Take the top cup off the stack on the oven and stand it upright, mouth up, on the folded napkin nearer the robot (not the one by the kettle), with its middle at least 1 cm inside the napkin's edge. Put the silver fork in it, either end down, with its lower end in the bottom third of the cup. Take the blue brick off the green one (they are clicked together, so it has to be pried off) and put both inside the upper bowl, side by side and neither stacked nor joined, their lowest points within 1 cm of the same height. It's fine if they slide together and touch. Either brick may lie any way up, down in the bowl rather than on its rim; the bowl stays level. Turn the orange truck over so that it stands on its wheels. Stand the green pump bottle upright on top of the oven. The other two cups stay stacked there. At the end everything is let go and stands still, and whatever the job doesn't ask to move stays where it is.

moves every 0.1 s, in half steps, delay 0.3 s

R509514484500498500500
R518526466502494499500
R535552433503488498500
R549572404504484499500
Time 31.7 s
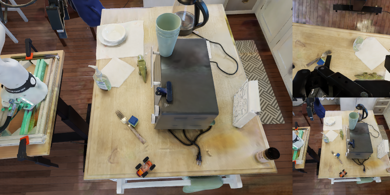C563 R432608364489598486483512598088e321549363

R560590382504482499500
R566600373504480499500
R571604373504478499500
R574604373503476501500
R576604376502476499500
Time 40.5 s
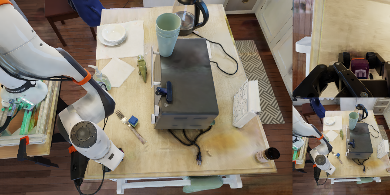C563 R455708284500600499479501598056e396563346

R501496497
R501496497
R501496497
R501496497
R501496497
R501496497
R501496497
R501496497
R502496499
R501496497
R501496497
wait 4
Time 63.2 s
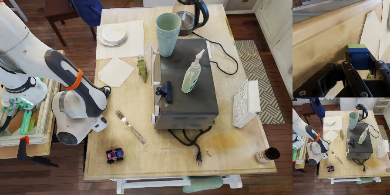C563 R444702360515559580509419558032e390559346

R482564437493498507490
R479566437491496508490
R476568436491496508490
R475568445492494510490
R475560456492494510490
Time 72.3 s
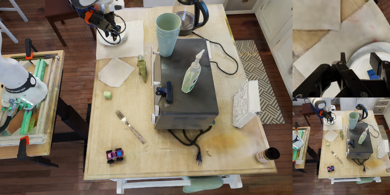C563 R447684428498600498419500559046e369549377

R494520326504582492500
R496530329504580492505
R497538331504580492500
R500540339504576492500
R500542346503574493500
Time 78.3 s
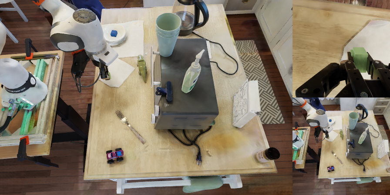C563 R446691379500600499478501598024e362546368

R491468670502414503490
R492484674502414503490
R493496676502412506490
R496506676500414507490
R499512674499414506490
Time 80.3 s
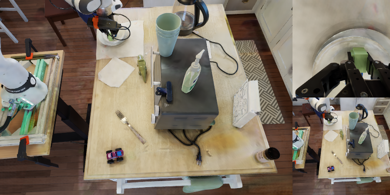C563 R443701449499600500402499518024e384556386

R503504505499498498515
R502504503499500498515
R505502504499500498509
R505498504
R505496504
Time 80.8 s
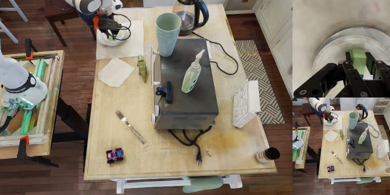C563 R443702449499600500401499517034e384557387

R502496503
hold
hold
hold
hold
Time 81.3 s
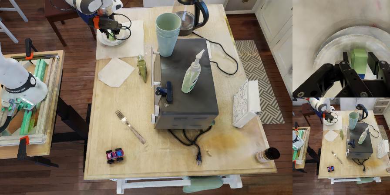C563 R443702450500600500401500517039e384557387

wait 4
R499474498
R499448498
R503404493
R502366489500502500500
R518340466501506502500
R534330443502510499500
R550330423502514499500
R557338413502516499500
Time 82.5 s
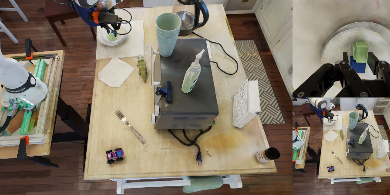C563 R446691450502600500402502519039e379554385

R562344413503516501500
R562348417506516501500
R565354418506516501500
R568358418506516501500
R573366415506516501500
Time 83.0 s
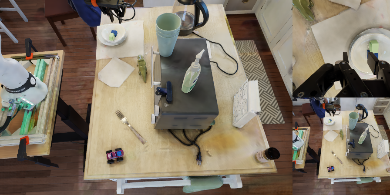C563 R459661437507600499405507529039e365547376

R577372414507516503500
R585380411508514502500
R591388410507514500500
R599398407507514500500
R605408405506514501500
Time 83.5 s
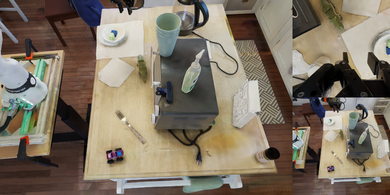C563 R475635419512599498410511542039e360546372

R609422407505512504500
R613432410505510504500
R596450428505508504500
R580462446503504505500
R550480474
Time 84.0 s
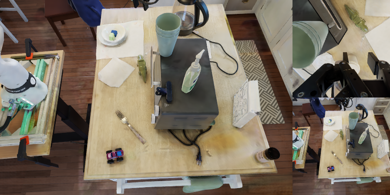C563 R493615399516599499417514554039e366547370

R529490493503496505500
R514498503503494505500
R503500505502494506500
R499500503502494506500
R498500504502494506500
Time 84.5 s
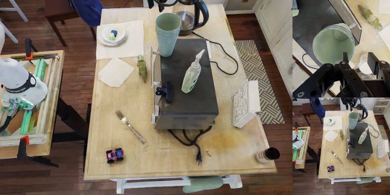C563 R505609390517599499421514559039e375549369

R499502503502494503500
R501502504502494503500
R501502504
R501502504
R499500506
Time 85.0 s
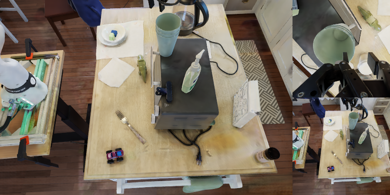C563 R505609390515599499419513558039e377550369

R498500504
hold
hold
hold
hold
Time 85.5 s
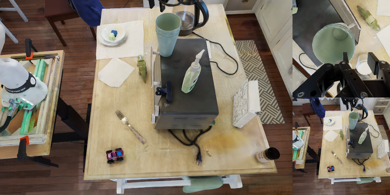C563 R505609391514599500418512557039e378550369

hold
R501516497
R503534493
R506548491
R509558492
R511556495
R511550498
R507534500
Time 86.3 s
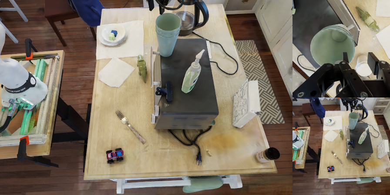C563 R505612390513599500418511557039e378551369

R504522499501500494500
R504512499501500494500
R503508501501500494500
R502506499501500494500
R502506499
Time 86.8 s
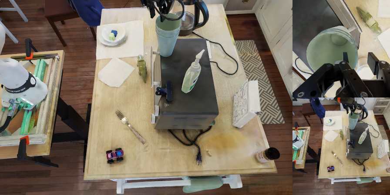C563 R506618390512599500418510557039e379551369

R499506498499500496462
R496502498501500497462
R493498497499500498464
R493496497499500498474
R496496498499500498484
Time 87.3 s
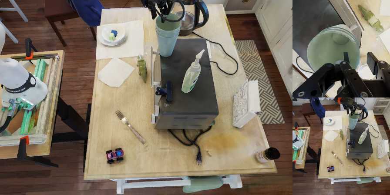C563 R507620390514599500418511557032e379551369

R499498498500500500493
hold
hold
hold
hold
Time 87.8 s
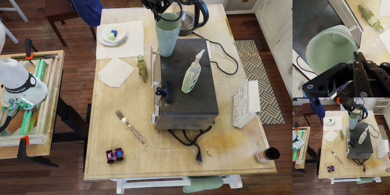C563 R506619390515599500419512557003e377550369

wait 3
R504486502
R504472502
R504446502
R501422502
R498394501
R498376501
R499370503
R501370504
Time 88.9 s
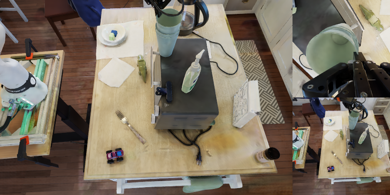C563 R506613389516599500419513557003e377550369

R506392506
R512416507
R514452507
R516480506
R513496505
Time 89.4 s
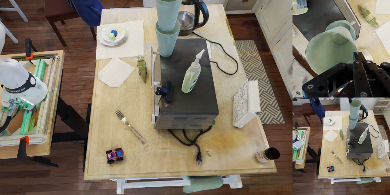C563 R504590389516599501419513557003e378551369

R511500505
R508500504
R505496504
R504496502
R503496501
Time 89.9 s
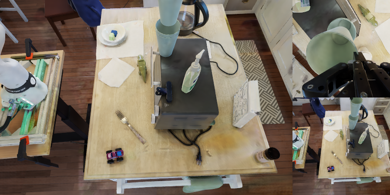C563 R506586389516599501419512557003e382552369

hold
hold
hold
hold
hold
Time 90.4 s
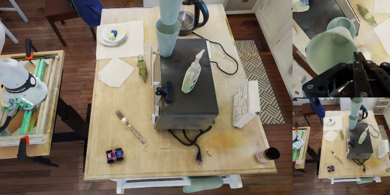C563 R506586390514599501418511556003e384553370

R484486506497508499498
R473472513497516499498
R430472540497536499498
R393478560497552499498
R361508570496570498498
R340542567496580498498
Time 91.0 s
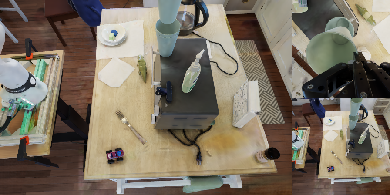C563 R505584392514599501421511560003e383553370

R352598542494586499498
R376642516495586496498
R405678492495584496498
R421696479495582496498
R427700474494580494498
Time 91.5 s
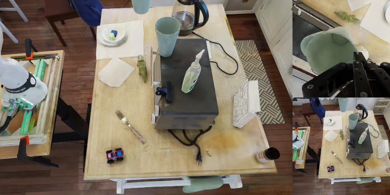C563 R485587406511599495455509589003e369548371

R430696475496580493498
R429690478494580492498
R428684476494578492498
R430682475494578492498
R432680474496578493498
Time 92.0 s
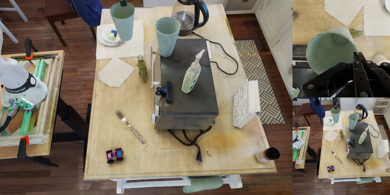C563 R473620407504599489506511599003e359546370

R440672475496572493498
R448668477497564495498
R465646480497542495498
R476628482497526495498
R485596486498512494498
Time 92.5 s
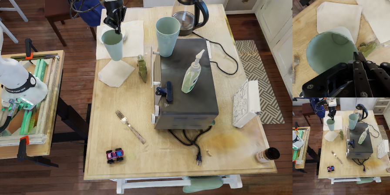C563 R463653405499599486552513585003e360546371

R489574488499506496498
R489554488
R491544487
R491530487
R489520488
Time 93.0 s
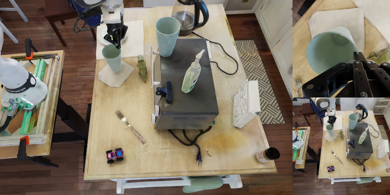C563 R460673405497599486563513576003e368548373

R489512488
R488508489
R488506489
R489502491
R490500492499500498531
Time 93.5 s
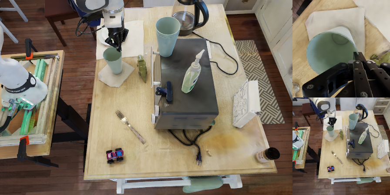C563 R461678404497599486564513576003e370548373

R492500491499500498531
R494500494499500498528
R500496500500500500519
R502494503500500500510
R505494504
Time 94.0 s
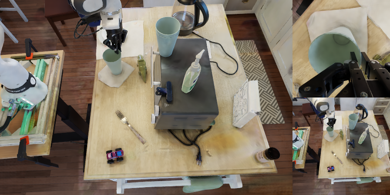C563 R459679403499599485564512576018e369548373

R503496505
R502498503
R502498503
R502498503
R502498503
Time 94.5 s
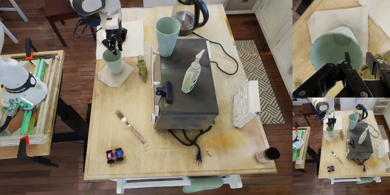C563 R459678403499599485564512576033e368548373

hold
hold
hold
hold
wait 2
R499504503
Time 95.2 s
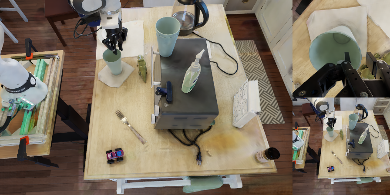C563 R459678403499599485564512576033e368548373

R499504503
R499504503
R499502503
hold
hold
hold
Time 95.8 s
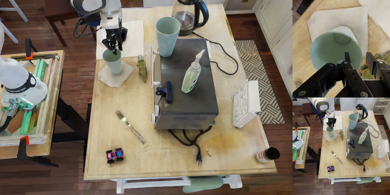C563 R459678403499599485564513576033e368548373

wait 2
R500478500
R500456500
R501430473
R502410446503502498500
R503424394506502498505
R505444354508504497505
R503476326509506496507
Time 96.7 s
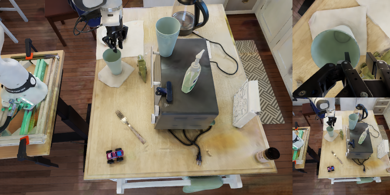C563 R460673403498599485565513575033e367547372

R498502318511506498500
R495528328511506495506
R500546339513504494500
R500572353512504492507
R503590361510504493500
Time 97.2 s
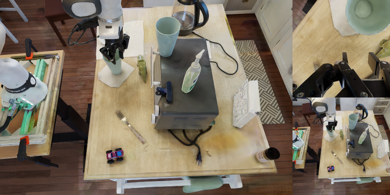C563 R463666376496599488569511572041e360546367

R507608367510504493505
R509618371510504493500
R512616378508504494505
R511612384507504496500
R514588406507504496500
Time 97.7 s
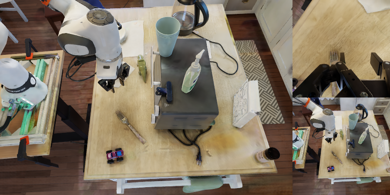C563 R463678349498600495572505569049e366547362

R516568424504502495500
R517538450503500493500
R516518470501498494500
R512504482500496493500
R508498487498496494500
